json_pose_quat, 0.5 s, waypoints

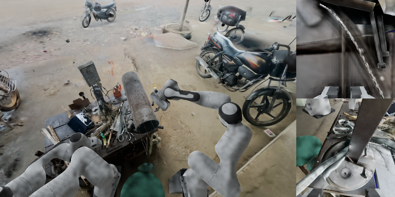R 516 -16 165, -43 50 -75, 77 64 0, 45. L 165 494 11, 0 0 -100, 48 -88 0, 13. Camera -109 10 1072, 62 3 -78, 5 -100 0
{"right": {"position": [0.516, -0.016, 0.165], "rotation": [0.319, -0.396, -0.849, -0.147], "gripper": 0.045}, "left": {"position": [0.165, 0.494, 0.011], "rotation": [0.001, -0.969, -0.248, -0.002], "gripper": 0.013}}

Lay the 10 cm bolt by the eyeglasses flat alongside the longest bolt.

{"right": {"gripper": 0.046}, "left": {"position": [0.163, 0.495, 0.014], "rotation": [0.002, -0.969, -0.248, 0.002], "gripper": 0.000}}
